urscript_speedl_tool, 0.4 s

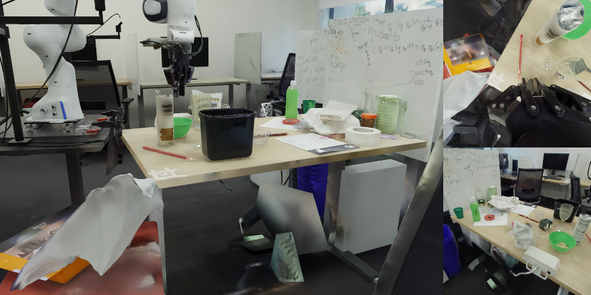R -147 151 1217, -7 99 7, 54 -2 84, 26. Camera 382, 0 27 96, 100 0 0

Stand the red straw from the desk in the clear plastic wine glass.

speedl(in_tool([-0.015, -0.011, 0.173, 0.00, 0.02, 0.02]), a=5)
rq_move(182)
